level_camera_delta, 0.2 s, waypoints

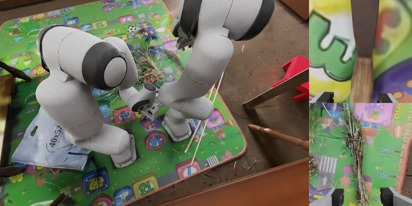R 235 671 705, -1 100 0, 86 1 51, 46. L -86 835 237, -21 93 -30, 81 0 -58, 49. Camera 860, 0 93 37, 100 0 0

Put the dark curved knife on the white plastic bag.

R500500500500500500499 L508508500500500499501
